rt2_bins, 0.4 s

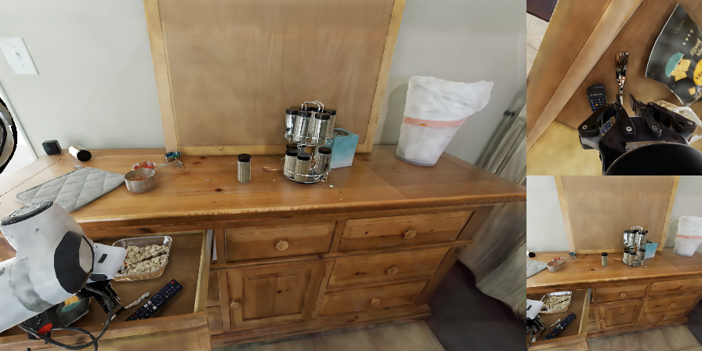R 394 57 -216, 13 -7 -99, 57 82 1, 25. Camera 98 -328 369, 88 5 -48, 8 -100 5

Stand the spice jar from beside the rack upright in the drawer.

0 141 113 198 128 128 127 183
